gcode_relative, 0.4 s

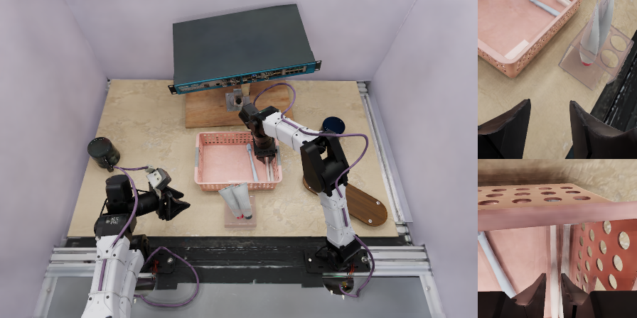R 356 -100 31, 18 -18 -97, 3 -98 18, 14. L 160 177 133, 47 -82 -34, -79 -56 25, 42. Camera -160 17 970, 48 -1 -88, 0 -100 1

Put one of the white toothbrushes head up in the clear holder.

T1 G91 G1 X-1.8 Y-1.2 Z-9.6 A0.0 B0.1 C-0.1 S12.8
T2 G91 G1 X0.0 Y0.0 Z0.0 A0.0 B0.0 C0.0 S41.9
